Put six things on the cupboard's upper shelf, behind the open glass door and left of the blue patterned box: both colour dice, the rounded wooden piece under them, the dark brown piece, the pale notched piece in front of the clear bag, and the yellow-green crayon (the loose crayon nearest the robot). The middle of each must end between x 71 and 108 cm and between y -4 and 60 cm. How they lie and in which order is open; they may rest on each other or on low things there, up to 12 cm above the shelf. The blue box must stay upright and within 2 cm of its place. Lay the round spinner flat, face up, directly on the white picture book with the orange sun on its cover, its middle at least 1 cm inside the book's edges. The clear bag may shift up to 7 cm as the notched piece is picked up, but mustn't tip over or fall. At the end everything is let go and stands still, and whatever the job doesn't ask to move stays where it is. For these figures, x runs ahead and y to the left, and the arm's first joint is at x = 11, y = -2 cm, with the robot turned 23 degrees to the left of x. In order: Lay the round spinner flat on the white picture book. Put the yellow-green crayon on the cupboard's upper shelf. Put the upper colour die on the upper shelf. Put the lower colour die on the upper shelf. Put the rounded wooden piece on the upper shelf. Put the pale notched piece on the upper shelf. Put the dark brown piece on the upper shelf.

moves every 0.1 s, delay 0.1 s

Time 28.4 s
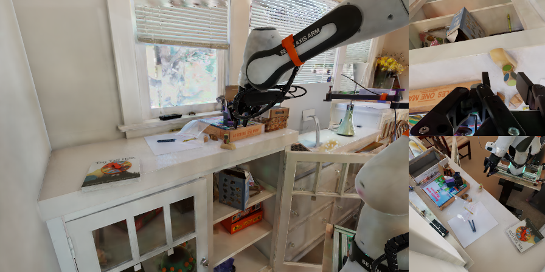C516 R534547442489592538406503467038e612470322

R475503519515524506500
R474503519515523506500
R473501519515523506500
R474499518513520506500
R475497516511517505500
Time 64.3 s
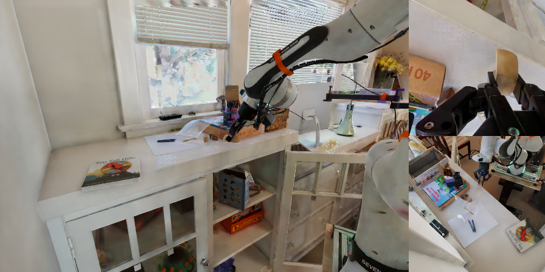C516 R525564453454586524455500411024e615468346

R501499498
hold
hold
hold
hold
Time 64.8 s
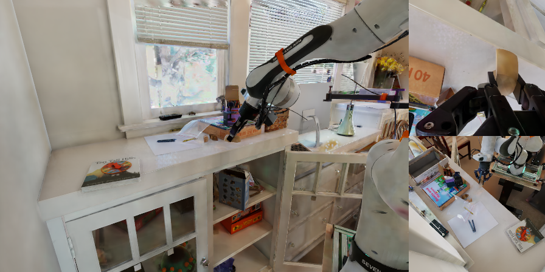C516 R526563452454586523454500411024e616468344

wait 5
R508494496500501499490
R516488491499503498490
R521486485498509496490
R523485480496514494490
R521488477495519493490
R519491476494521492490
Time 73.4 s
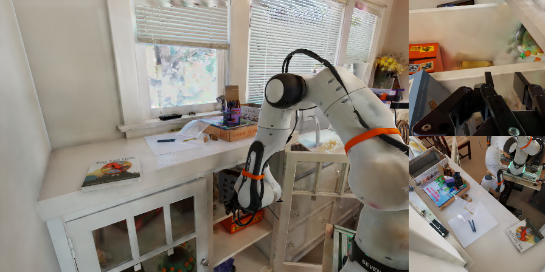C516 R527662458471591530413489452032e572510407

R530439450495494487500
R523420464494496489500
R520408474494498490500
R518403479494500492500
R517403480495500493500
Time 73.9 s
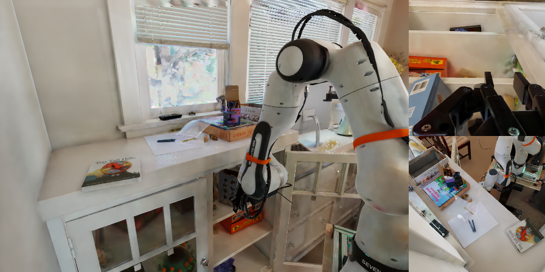C516 R535646443484596522417498445032e572490389

R515405480497500495500
R513408481498501497500
R512411483
R511413486
R511414490502501500500
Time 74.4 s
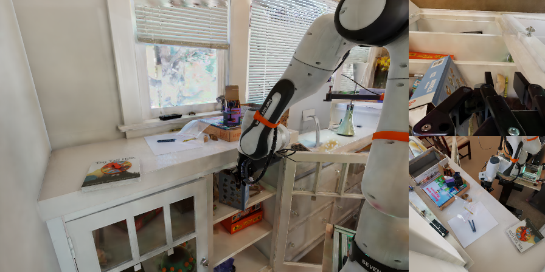C516 R537610440490598516417501444032e591470359

R510415492503501501500
R508415495504501501500
R506416499505502502500
R498419508506505504507
R490423516506507506507e525504477
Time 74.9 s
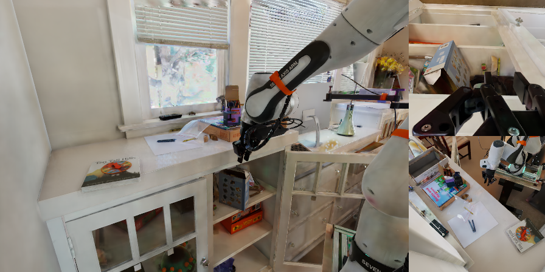C516 R537579438487597519417499445032e607467338

R476437530507512509505e507501497
R465451541508516511500
R457472550508520512500
R451487558509522513500
R446500562509523514500
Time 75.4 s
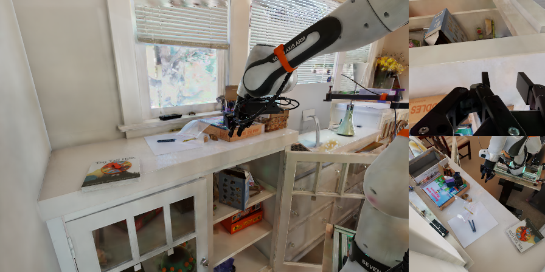C516 R527557448477592530410492457039e610468335

R444506565510523513500
R446507567511523512500
R447506568512523512500
R453504560511520511500
R459503553510517510500
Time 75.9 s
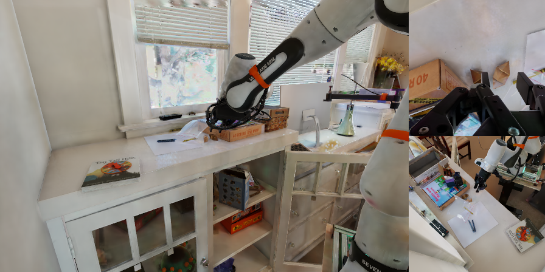C516 R508557467474584548404480482039e596468350

R472502538507511507500
R483500525505506505500
R491499516503503504500
R495498510503502503500
R497498508503501502500
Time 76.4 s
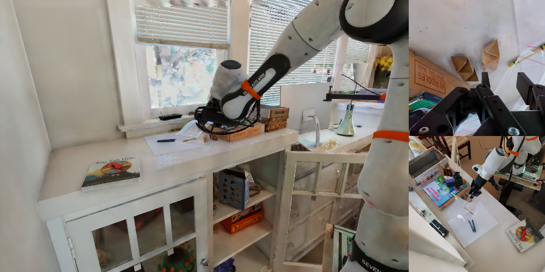C516 R501558476475580555403476492039e589470359

R497499507503500502500
R497500506
R498501504
R498501502
hold
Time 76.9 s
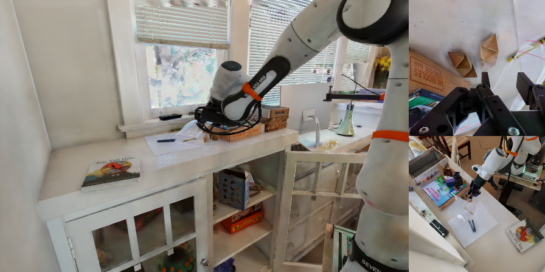C516 R500558478474578557404474492039e589470360

hold
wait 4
R501506501498500499500
R501512503497500499500
R500520506495499499500
R499526508494499499500
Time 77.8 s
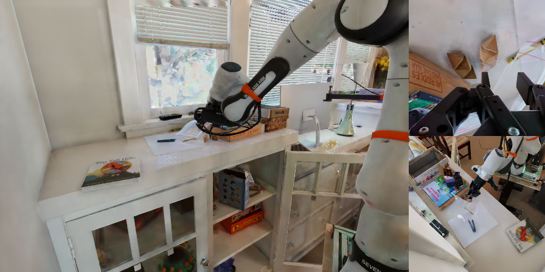C516 R500559478474578557404474492039e588471361

R498527509493498499500
R497526509493497500500
R496522508494497500500
R496518507495497500500
R496514505496498500500
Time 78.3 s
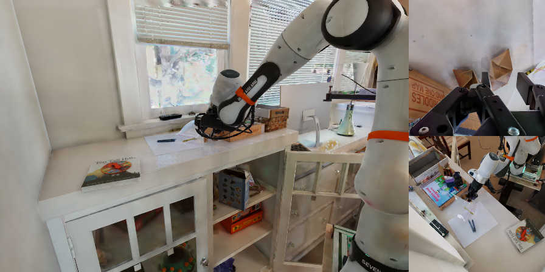C516 R500568481475582551404475493039e585473367

R496511504497498500500
R497507502
R498504501
R498502499498499500462
R499502499498499500462
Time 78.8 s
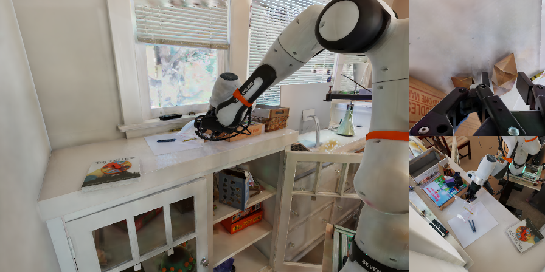C516 R500571483474583549404475493038e584474369

R499501498499499500465
R499501498499499500475
R500502497498499500480
R500503497498499500480
R500494493499499500480
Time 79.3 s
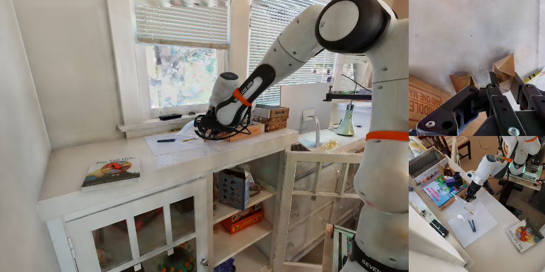C516 R500571483474583549404474492021e584474369

R501486488
R502478484
R504471480
R507477481
R509486483498500498490
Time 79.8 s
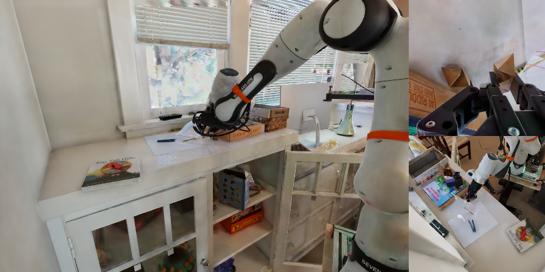C516 R498565482472582550404473491021e585473367

R509495485497500498490
R509501487497500498490
R507501490498500498490
R504500493
R501499496
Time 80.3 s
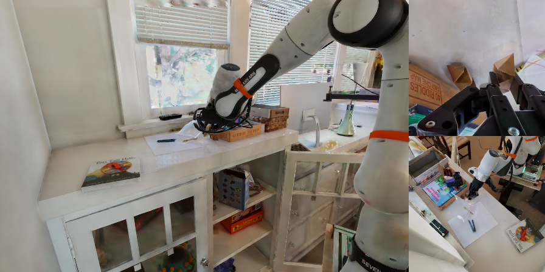C516 R499563479473583549404474492021e587472364

R500498498
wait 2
R499500502
R499501502
R499501502
R500501502
R500501502
R500501502
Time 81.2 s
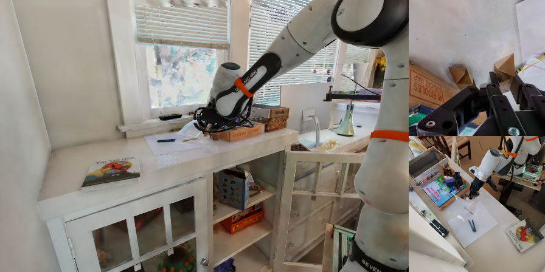C516 R500563477474584548404474492021e587471362

R499501502
R499501502
R498501502
R499488497
R499476493
R507462482499497499490
R515451472498494497490
R531460460496488494490
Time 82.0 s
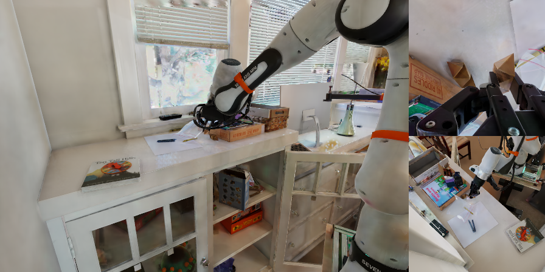C516 R500558476473584547404475491021e589470359

R544472451494484491490
R554488445493481489490
R560496443493479487490
R561502442494478487490
R561504442494478487490
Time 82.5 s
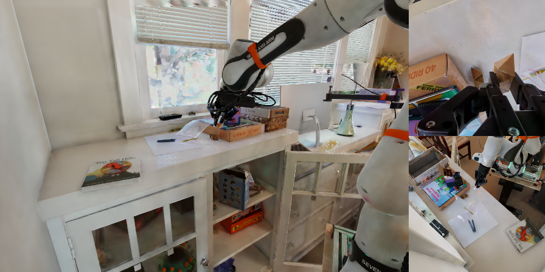C516 R513549462475590536405484475021e598467345

R558516444495479487490
R556526446496480487490
R546544455497484489490
R538557464497487491490
R527568477499492493490
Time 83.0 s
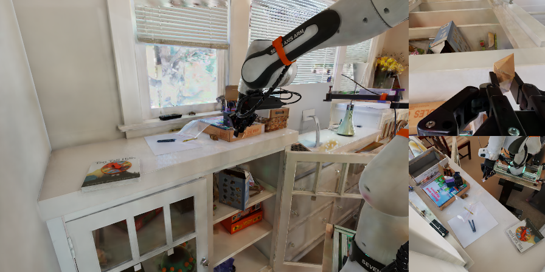C516 R534559442484597521413496450020e609468332

R517573490500495495490
R509576499502497496490
R504578504502498497490
R501579507502498497490
R500580509501499497490
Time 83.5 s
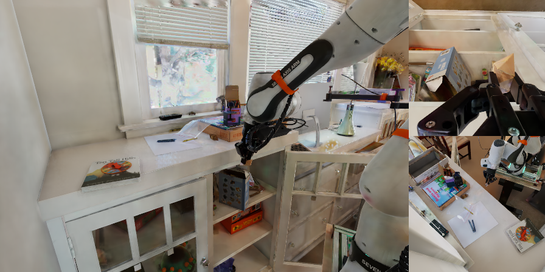C516 R540586435489598516416499446020e605467338

R498580510
R497580511
R496581513503500501490
R495582513504500502490
R494582514506501504490
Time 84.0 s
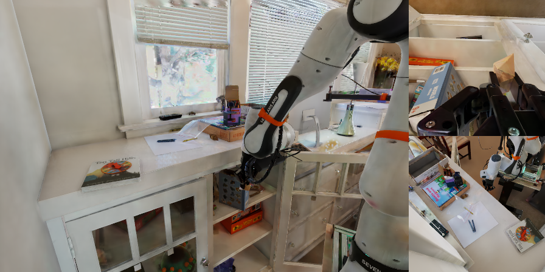C516 R540615436490598515417500445020e591470359

R493583515506501505490
R490583517507500506490
R487583519507500507490
R481578527508500509490
R476573534508500510490
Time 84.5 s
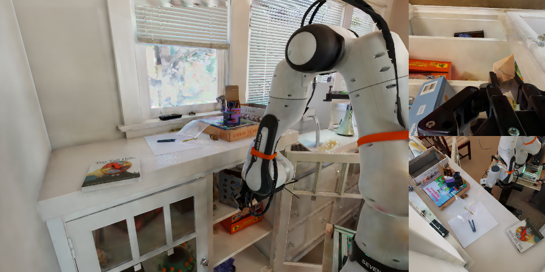C516 R539643439486597522417501445020e574486384

R467557543508500512490
R460542549507500513490
R455525552507499513490
R452513554506499514490
R452506548506499514490
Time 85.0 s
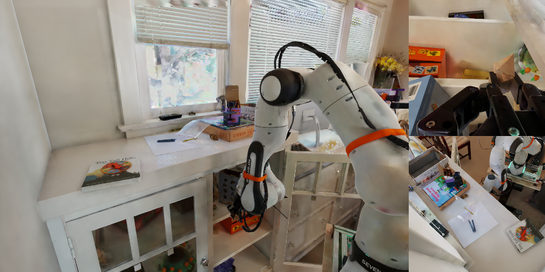C516 R531661453478593530418499443020e566507401

R454504542506498514490
R460508532505499513490
R464512525504499512490
R472514517503500510490
R477512513502501509490
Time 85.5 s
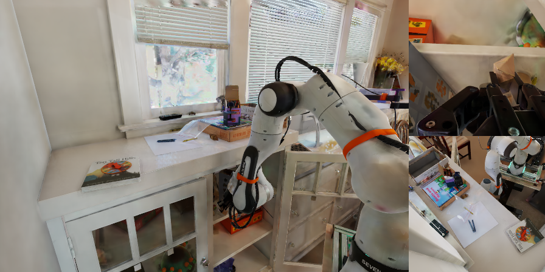C516 R519663465469589534420495440020e567516407

R482509510501501508490
R484505508501501507490
R487501507501501507490
R489499505501501506490e511509509
R490497503500501506490
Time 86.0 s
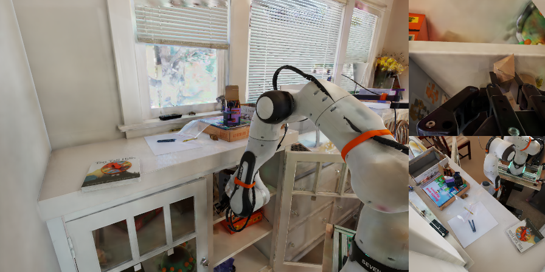C516 R515668469466587535420493440020e567522410

R492497502500501506490
R494497503501501505490
R495497503501501504490
R495497503501501503490
R496498502
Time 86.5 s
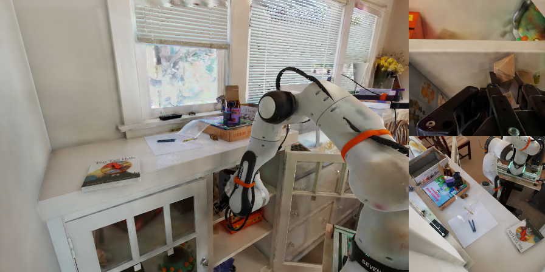C516 R514668469463586535420491440020e569523411

R498499501
hold
hold
hold
hold
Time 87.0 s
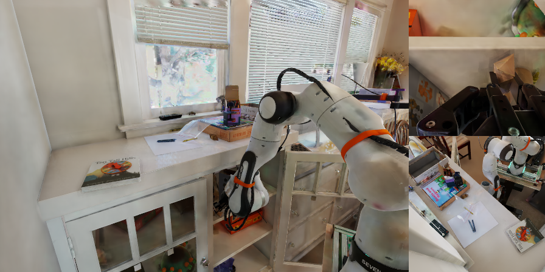C516 R513667469462585536420490441020e570524412

hold
R500499500500500500514
R500499500500500500508
R500499500500500500508
R500498500
